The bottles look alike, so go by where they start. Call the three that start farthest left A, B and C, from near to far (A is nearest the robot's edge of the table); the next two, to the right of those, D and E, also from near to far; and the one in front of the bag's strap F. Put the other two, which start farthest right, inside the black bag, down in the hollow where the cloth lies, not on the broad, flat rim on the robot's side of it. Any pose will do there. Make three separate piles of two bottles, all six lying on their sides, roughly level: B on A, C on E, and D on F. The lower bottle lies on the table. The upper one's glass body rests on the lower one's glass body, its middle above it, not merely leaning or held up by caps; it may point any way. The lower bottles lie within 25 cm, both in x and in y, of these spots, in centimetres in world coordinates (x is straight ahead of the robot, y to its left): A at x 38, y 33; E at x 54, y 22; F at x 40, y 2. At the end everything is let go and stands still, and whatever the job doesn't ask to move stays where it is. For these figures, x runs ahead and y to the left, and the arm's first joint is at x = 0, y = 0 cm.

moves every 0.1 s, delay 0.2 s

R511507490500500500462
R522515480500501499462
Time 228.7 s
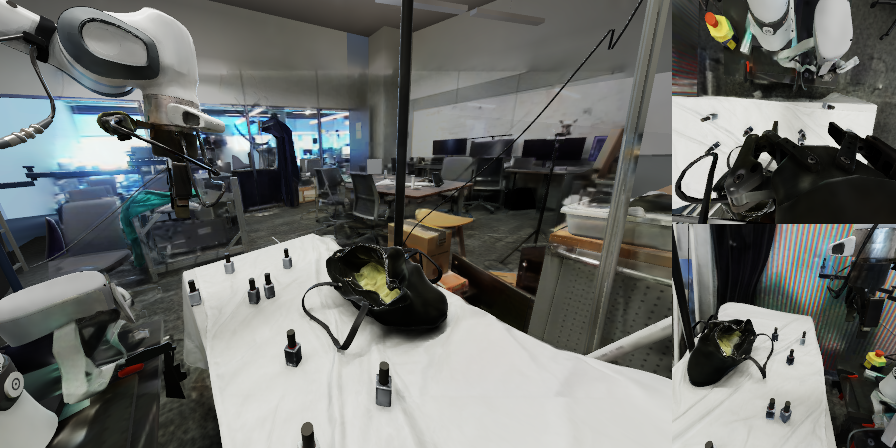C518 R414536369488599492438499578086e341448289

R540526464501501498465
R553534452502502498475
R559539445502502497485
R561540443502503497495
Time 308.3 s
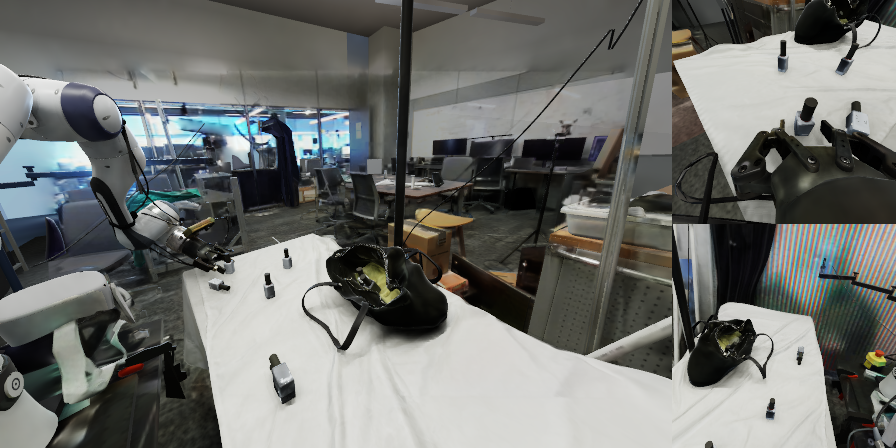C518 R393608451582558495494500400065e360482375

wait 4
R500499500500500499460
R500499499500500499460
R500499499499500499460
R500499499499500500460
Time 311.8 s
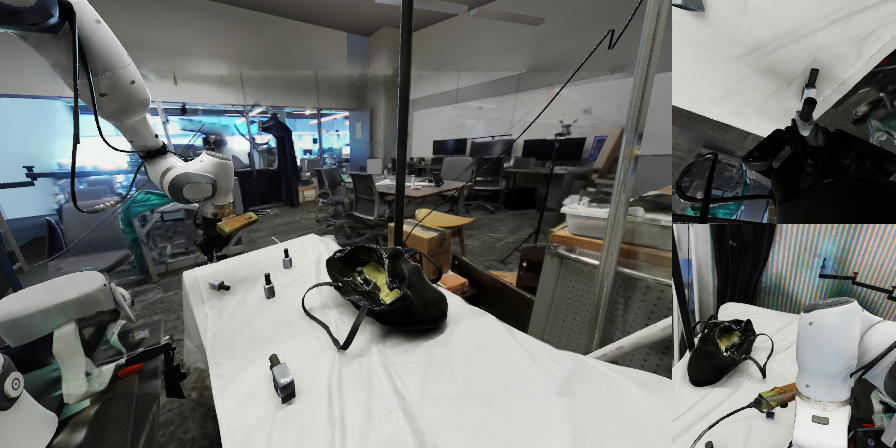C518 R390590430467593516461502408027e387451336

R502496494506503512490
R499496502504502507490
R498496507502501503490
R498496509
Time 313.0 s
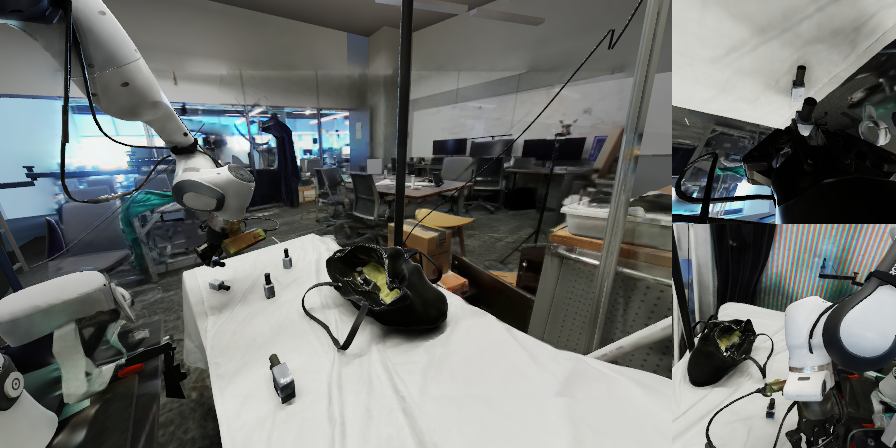C518 R392589425449582526455500410027e391451332

hold
hold
hold
hold
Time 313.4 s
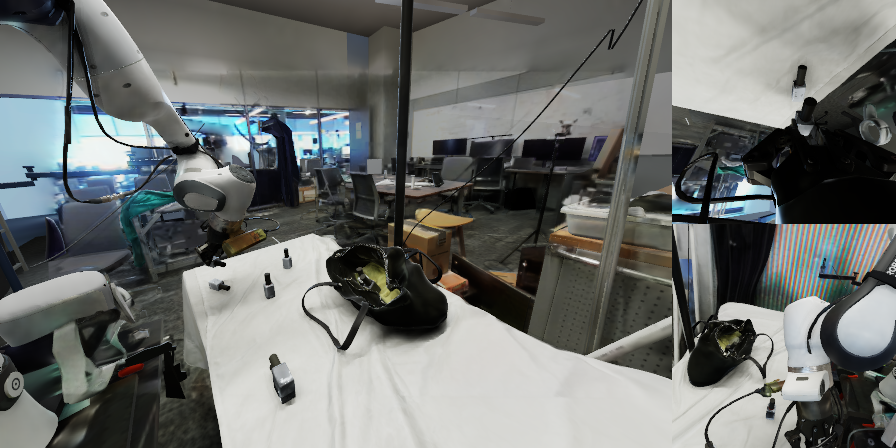C518 R392589425448581526455500411027e392452333

hold
R498512500
R496525501
R495536502
R496545503
R497541503
R499534504
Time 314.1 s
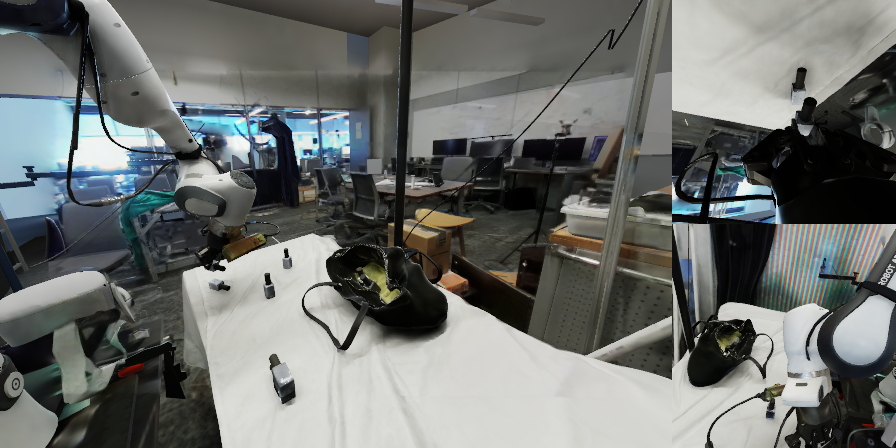C518 R391593425447581526455499411027e396454334

R501522505
R503512505
R503506504501500497490
R503503503501500496490
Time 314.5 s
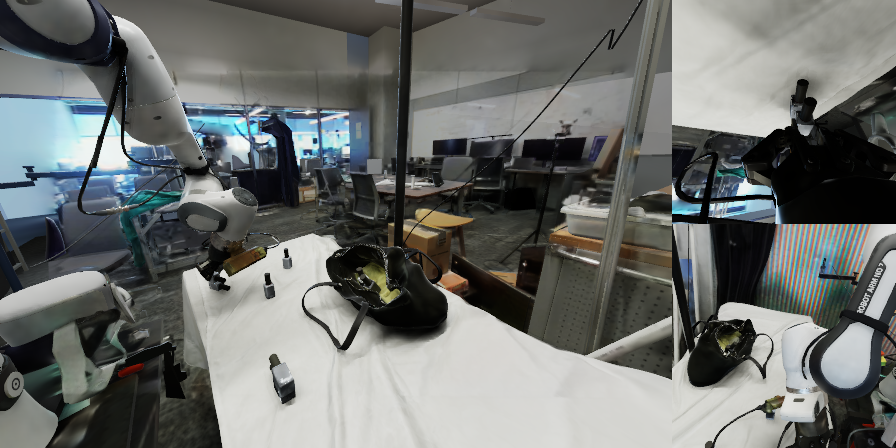C518 R389602425446580526454498411027e402459339

R502503502501499496490
R501503501501499496490
R500502500
R500502499
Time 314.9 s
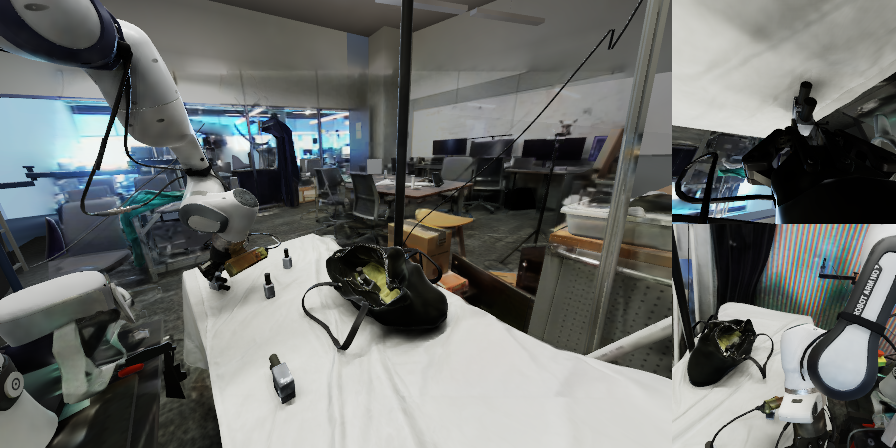C518 R390603426447580527454499411027e403459339

R500502498
R500501497
R500501497
R500500497
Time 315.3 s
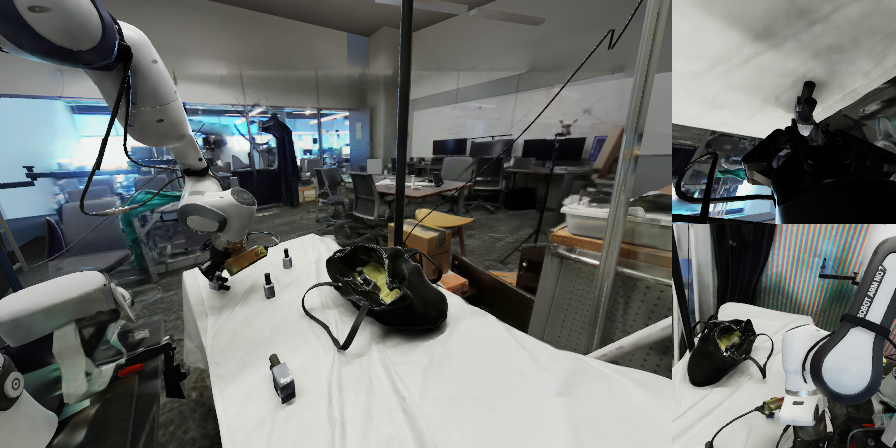C518 R390603426448581527455501411027e403459340

hold
hold
hold
hold
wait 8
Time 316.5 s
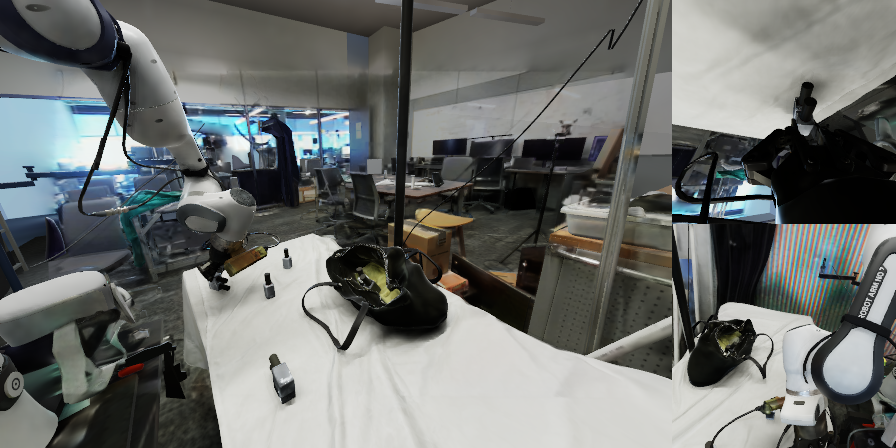C518 R390604425449582526455501411027e402459339

hold
hold
R500500501500500501538
R500500501500500501538
R499500501500500501538
